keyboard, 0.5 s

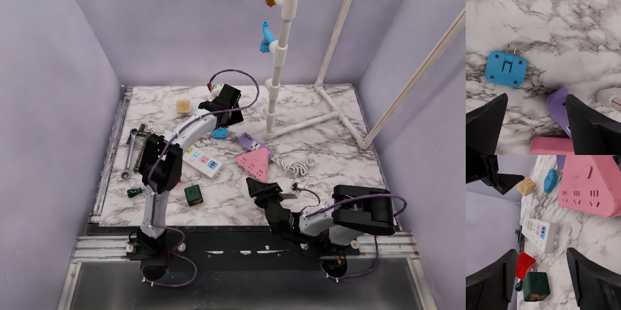R 79 848 368, -21 12 97, 42 91 -2, 57. L -20 834 639, 4 74 67, 95 -24 21, 68. Camera 952, 0 87 50, 100 0 0

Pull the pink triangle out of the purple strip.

R> d1 r1 L> d40 f10 s20 k12 q10 l13 x1
